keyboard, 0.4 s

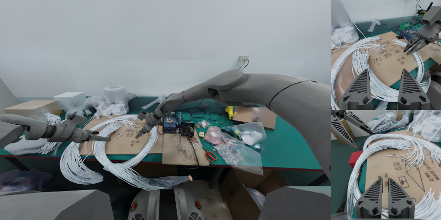R -204 504 524, -63 77 5, 15 6 99, 20. L -403 442 455, 35 71 62, 88 0 -48, 119. Base. Camera 586, 1 47 88, 100 -1 0

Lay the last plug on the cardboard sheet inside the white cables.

R> d42 r24 s10 e4 l1
